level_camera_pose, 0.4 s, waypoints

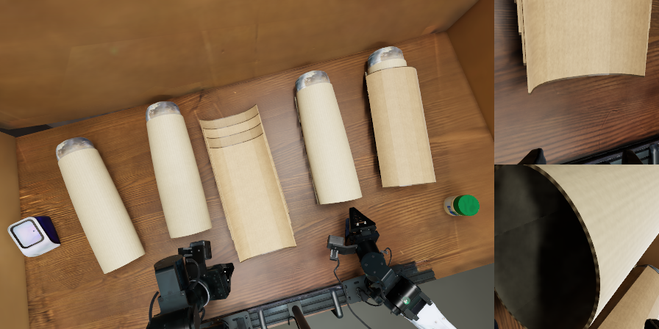R 304 919 -8, -18 48 86, -9 -88 47, 63. L -60 792 -134, 42 86 30, 84 -49 24, 30. Camera 1034, 0 99 16, 100 0 0
R576730248482548586491412547063 L485698216542586530584451524030

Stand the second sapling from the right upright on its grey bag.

R573731261482545588491410544062 L485698217542586530584451524030
